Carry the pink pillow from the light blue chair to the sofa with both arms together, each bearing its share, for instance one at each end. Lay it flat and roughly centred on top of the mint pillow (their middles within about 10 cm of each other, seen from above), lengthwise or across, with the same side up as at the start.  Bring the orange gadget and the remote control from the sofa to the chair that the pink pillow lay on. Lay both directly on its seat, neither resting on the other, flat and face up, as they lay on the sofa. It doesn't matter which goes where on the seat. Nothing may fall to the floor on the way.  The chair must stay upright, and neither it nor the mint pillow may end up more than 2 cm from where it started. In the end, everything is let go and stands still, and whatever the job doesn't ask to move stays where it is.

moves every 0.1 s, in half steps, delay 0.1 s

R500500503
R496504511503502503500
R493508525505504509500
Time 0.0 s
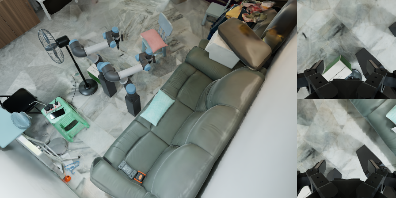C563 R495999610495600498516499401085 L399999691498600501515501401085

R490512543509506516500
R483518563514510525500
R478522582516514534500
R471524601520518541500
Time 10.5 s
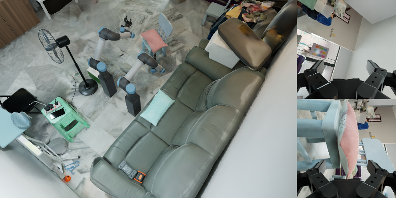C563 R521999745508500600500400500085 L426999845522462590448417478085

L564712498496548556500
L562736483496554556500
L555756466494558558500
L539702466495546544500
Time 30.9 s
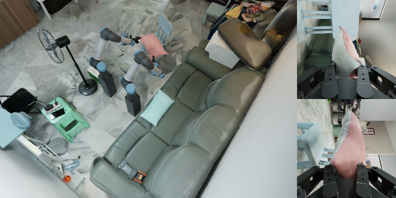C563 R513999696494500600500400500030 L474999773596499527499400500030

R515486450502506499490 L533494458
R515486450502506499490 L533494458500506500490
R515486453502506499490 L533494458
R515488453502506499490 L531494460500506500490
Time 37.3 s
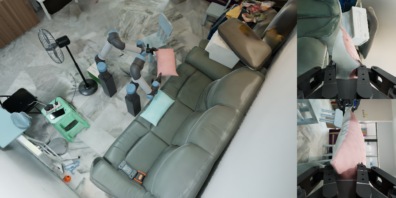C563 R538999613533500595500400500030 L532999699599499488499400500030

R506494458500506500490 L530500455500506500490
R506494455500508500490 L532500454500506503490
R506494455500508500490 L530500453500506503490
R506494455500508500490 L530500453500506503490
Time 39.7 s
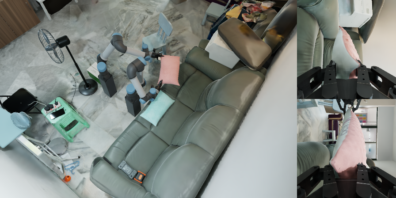C563 R541999582548500588500400500030 L549999668596499472499400500030

R496494456500508500490 L524504448500508503490
R496496456500508500490 L524506448500508503490
R496496456500508500490 L524506448500508503490
R496496456500506500490 L522506449500508503490
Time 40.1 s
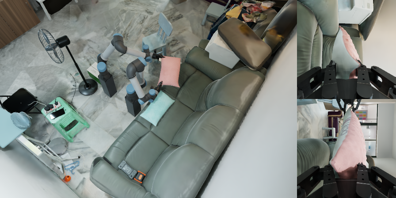C563 R541999576551500586500400500030 L551999662595499469499400500030

R495496457499506498490 L521506448501508502490
R495496457499506498490 L519508449501508502490
R493496456499508498490 L520508446500508500490
R493496456499508498490 L520508446500508500490
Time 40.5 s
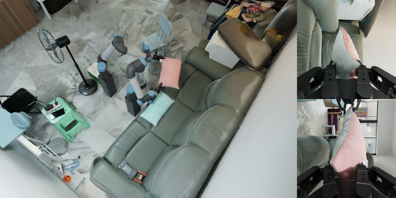C563 R540999571553500585500400500030 L554999657594499466499400500030

R492496454499508498490 L518508445498508501490
R490496455500508500490 L518508445500508503490
R490496455500508500490 L517508446500508503490
R490496455500506500490 L517508446500508503490
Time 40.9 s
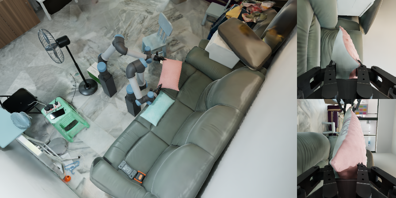C563 R539999566556500583499400500030 L555999651593498463498400500030

R489498457500506500490 L517508446501508502490
R489498457500508500490 L514510446501508502490
R486498456500508500490 L514510446501508502490
R486498456500508500490 L513510444501508502490
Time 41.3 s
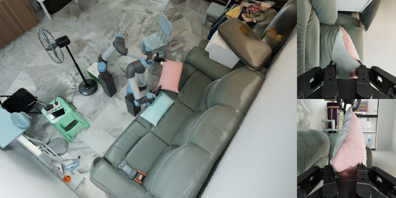C563 R538999561559499581499400500030 L557999645592499460499400500030

R483498456500508500490 L513510444501510502490
R483498456500508500490 L513510444500510503490
R483498456500508500490 L513510444500510503490
R483498456500508500490 L511512446500508503490
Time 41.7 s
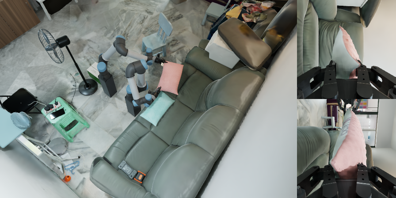C563 R536999555562499579499400500030 L558999638590499457499400500030

R482500458500508500490 L508512445500508503490
R479500457500508500490 L505512445501508502490
R479500457500508500490 L504514444501508502490
R476502457500508500490 L504514444501508502490
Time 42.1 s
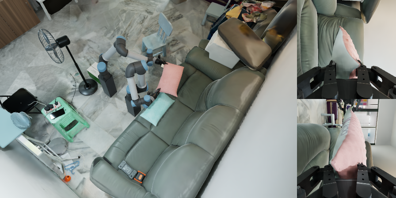C563 R534999550564499577499400500030 L559999632589499454499400500030

R476502457498508501490 L504514444501510502490
R475502458498508501490 L504514444500510503490
R475502458498508501490 L501514443500510503490
R475502458499508498490 L501514443500508503490
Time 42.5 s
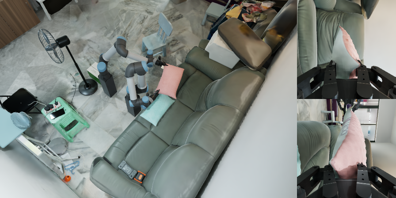C563 R532999545567499575500400500030 L559999627587499451499400500030

R473502460499508498490 L500514445500508500490
R472502458499508498490 L498514443500508500490
R470502460500508500490 L498514443500510500490
R470504460500508500490 L497514444501510502490
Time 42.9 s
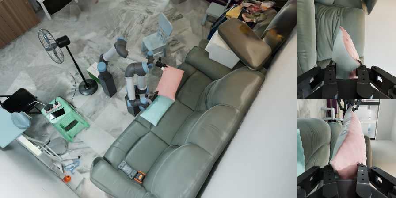C563 R529999540569499572499400500030 L559999621585499448499400500030

R469504461500508500490 L496516443500510503490
R469504461500508500490 L496516443500510503490
R469504461500508500490 L494516444500508503490
R469504461500508500490 L494516444500508503490
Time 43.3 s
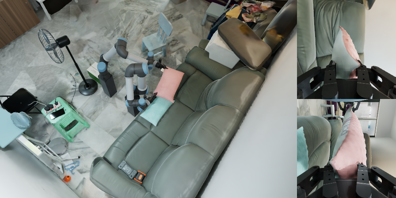C563 R526999535572499570499400500030 L558999615583499445498400500030

R469504461500508500490 L494516444501508502490
R469504461500508500490 L494516444501508502490
R469504461500508500490 L493516443501508502490
R469506461498508501490 L493516443501510502490
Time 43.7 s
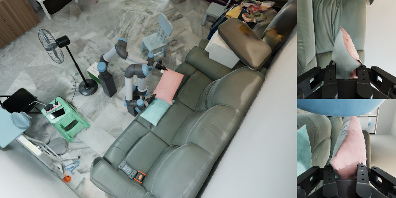C563 R522999530574499567499400500030 L558999609581499442499400500029

R469506461498508501490 L491516444501510502490
R469506461498508501490 L490516443500510503490
R469506458498508501490 L492518441500510503490
R469506458500508500490 L492518441501508502490
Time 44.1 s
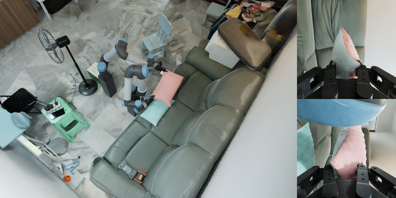C563 R518999526576499565499400500030 L557999604580499439499400500030

R469506458500508500490 L492518441501508502490
R469506458500506500490 L489518441501508502490
R469506461500506500490 L490518443501508502490
R469506461500506500490 L488518444501508502490
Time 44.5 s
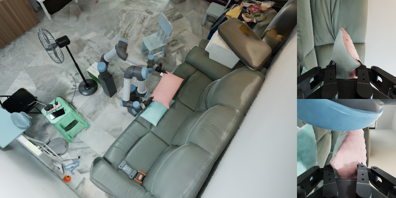C563 R515999521578499562499400500030 L556999597578499437499400500030

R469506461498506501490 L488518444501508502490
R469506461498508501490 L488518444501508502490
R469506461498508501490 L487518442501508502490
R469506461500508500490 L487518442501508502490
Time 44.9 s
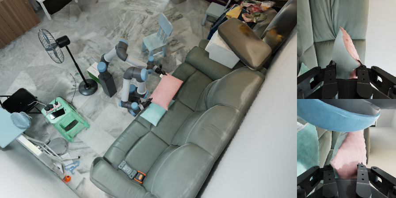C563 R512999517580499560499400500030 L555999592576499435499400500030

R469506461500506500490 L487518442501508502490
R467506462500506500490 L486518444501508502490
R467506462 L484520442501508502490
R466506461500506500490 L483520443501508502490
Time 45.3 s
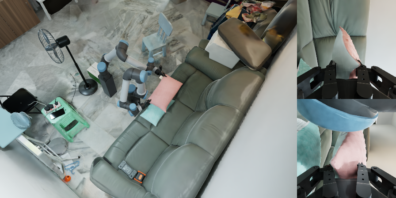C563 R508999512582499557499400500030 L553999585574499432499400500030

R466508461498506501490 L483520443501508502490
R467508462498506501490 L483520443501508502490
R467508462500506500490 L483520443501508502490
R467508462500506500490 L483518443501508502490
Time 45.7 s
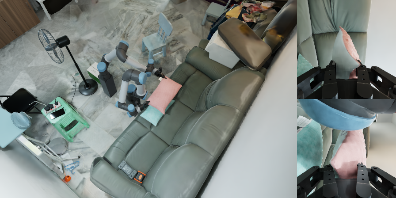C563 R504999508583500555499400500030 L552999580572499430499400500030

R466510463 L480520446501506502490
R464512465 L475522450
R463512466500504500490 L472524453
R463512466 L471524454501504502490
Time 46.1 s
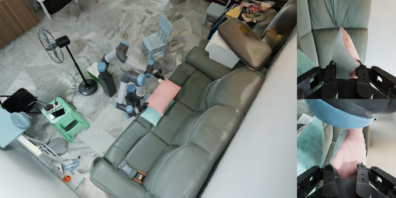C563 R501999503585499553499400500030 L550999574570499429499400500030

R464512468 L471522457
R467512471 L470522460
R469512474 L473520463
R471512475 L476520466
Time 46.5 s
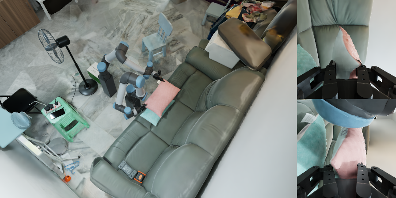C563 R497999499585499552499400500030 L547999570569499428499400500029

R475510477 L477518467500502500490
R476510478498502501490 L479518470
R481508484 L483516475
R483508486 L485514479
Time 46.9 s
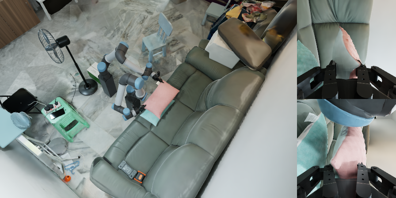C563 R494999496586499552499400500030 L544999567569499428499400501030

R484508487 L485514479
R485508489 L484514482
R485508489 L484514482
R485508489 L484512482
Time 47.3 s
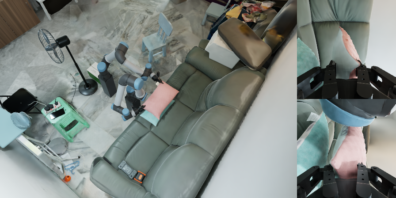C563 R492999495586500551500400500030 L543999565569498427499400501030

R487508491 L486512483
R487508491 L486512483
R488508492 L487512485
R489506494 L488512486
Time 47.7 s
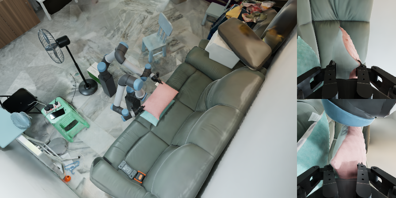C563 R490999494586500551500400500030 L541999564569498427499400501030

R491506492 L488510486
R492506494 L491510487
R492506494 L491510487
R492506494 L491510487
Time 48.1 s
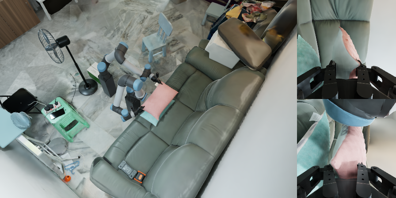C563 R490999493586500551500400500030 L540999563569498428499400501030

R492506494 L491510487
R490506495 L490510488
R490506495 L490510488
R490506495 L490510488
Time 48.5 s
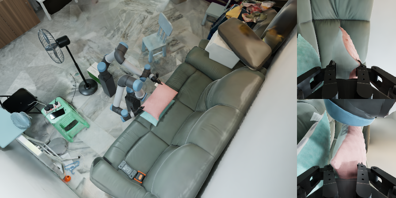C563 R489999492586500551500400500030 L539999562569498427499400501030

R492506497 L490510488
R493506495 L491510487
R493506495 L492510488
R495504497 L494508490
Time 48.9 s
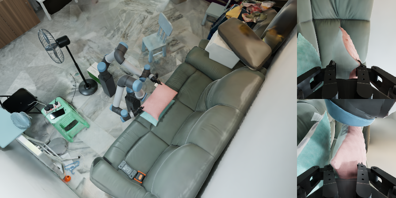C563 R488999492586500551500400500030 L539999562569498428499400501030

R496504498 L495508491
R497504500 L496508493
R497504500 L496508493
L498506494
L498506494
L498506494
L498506494
R498508501 L496516495501502504490
R498514501500498503490 L496526495
R498518501 L496534495500502506490
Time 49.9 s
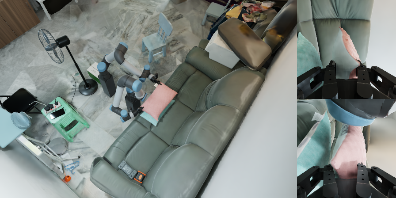C563 R488999491586500551500400501030 L538999561569499428499400501030

R498520501500498506490 L496538495499502508490
R497520503498498507490 L495540497499500508490
R497520503498498507490 L495538497499500508490
R497518503 L495536497498500507490
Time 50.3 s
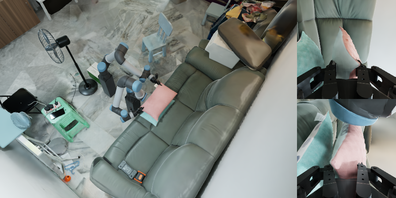C563 R487999491586502551502400501030 L538999561569500427501400501030

R497516503 L495534497498500507490
R500514503 L497532497
R500514503498498504490 L497530497
R500514503 L497528497
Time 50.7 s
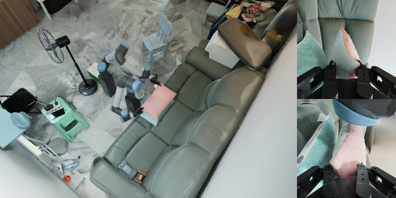C563 R487999491586504551503400502030 L538999561569501428503400502030

R500512503 L497528497500500506490
R500512503 L497526497
R498512504500500503490 L497524497
R498510504 L497524497
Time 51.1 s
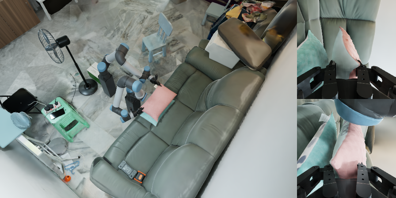C563 R487999491586505552505400502030 L537999561569501428504400502030

R498510504 L496522498
R500510503500498503490 L497522497500500506490
R500508503 L497520497
R500508503 L497520497
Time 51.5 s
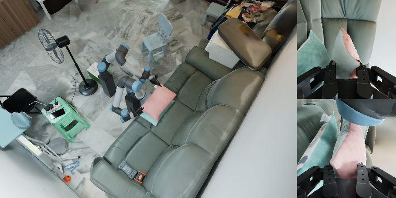C563 R487999491586506551505400502030 L537999561569502428505400502030

R500508503 L497520497
R500508503500498503490 L497520497
R500508503 L497520497
R498508504 L497520497
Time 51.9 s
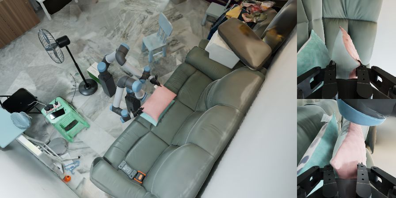C563 R487999491585507552506400502030 L537999561569502428506400502030

R498508504 L497520497
R498508504 L497520497500502503490
R500508503 L497520497
R500506503 L497518497
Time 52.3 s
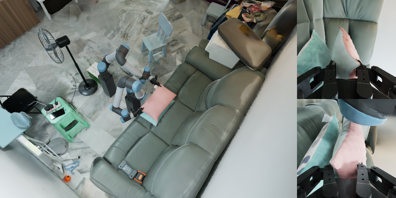C563 R487999491585507552507400503030 L537999561569503428506400502030

R500506503 L497516497
R501504504 L497514497
R501504504 L499512498
R501504504 L499512498
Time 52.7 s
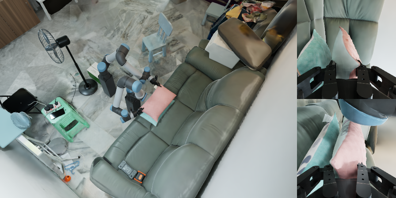C563 R487999491585507552507400503030 L537999561569503428507400502030

R501504504 L499510498
R501502504 L499510498
R501502504 L499510498
R501502504 L499510498
R501502504 L499510498
R501502504 L499510498
R501502504 L499510498
R501502504501500502530 L499510498500500503534
R501502504501500502530 L499510498500500503534
R501502504501500502530 L499510498500500503534
R501502504501500502530 L499510498500500503534
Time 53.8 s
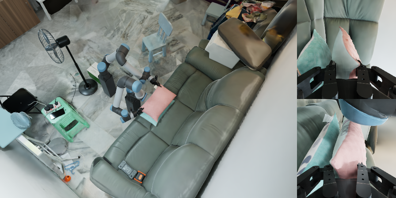C563 R487999491585508552507400503032 L537999561569503428507400503033

R500502503501500502526 L499510498500500503529
R500502503500500500511 L497510500500500503514
L497510500
L498510501
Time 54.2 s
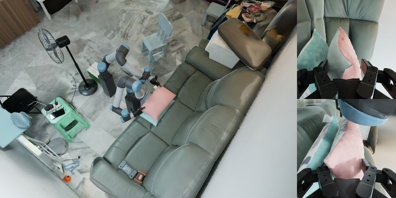C563 R487999491585508552508400502059 L537999561569503428507400503064

L498508501
L501506502
L501502502
hold
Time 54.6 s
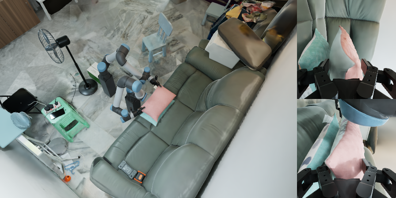C563 R487999491585508552508400502059 L537999561569504428508400503064

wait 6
R492500491 L492498509
R484498482 L483498517
R475498474 L475498527
R471496470 L471496530
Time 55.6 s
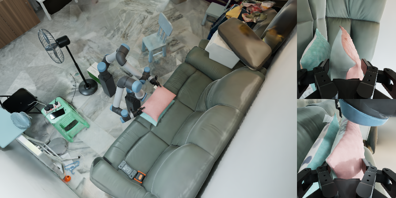C563 R486999491585508552507400502059 L536999561569504428508400503064

R468496467 L468496533
R467496465 L466496534
R466496463 L465496536
R466496463 L463494537
